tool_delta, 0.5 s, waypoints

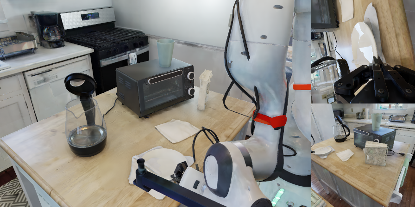R 64 575 538, -41 51 76, 24 86 -45, 4. Camera 611, 0 48 88, 100 0 0

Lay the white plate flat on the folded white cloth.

R501498499500500500521
